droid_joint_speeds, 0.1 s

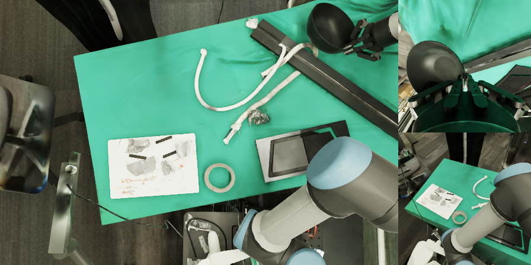R joints -211 -59 75 -87 -70 29, 638 -134 150, -9 46 -88, -91 -41 -12, 4. Camera 260 294 1218, 10 1 -99, 4 -100 -1

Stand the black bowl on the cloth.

[0.33, -0.45, 0.65, -0.57, -0.04, 0.38, 1.00]
